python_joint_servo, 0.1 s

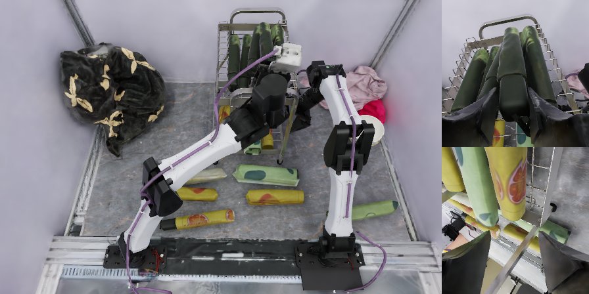R joints 1 133 130 -85 -33 6, 419 -198 142, 0 55 -83, -7 -83 -55, 59. L joints -58 124 132 -1 -53 15, 423 -107 420, 99 -9 7, -8 -98 -16, 35. Camera -158 12 962, 51 2 -86, 0 -100 -2
right.servo_j([0.025, 2.328, 2.261, -1.485, -0.579, 0.112])
right.gripper.move(0.059)
left.servo_j([-1.018, 2.167, 2.308, -0.023, -0.929, 0.264])
left.gripper.move(0.035)

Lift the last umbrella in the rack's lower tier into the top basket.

left.servo_j([-1.018, 2.164, 2.314, -0.018, -0.912, 0.265])
left.gripper.move(0.031)
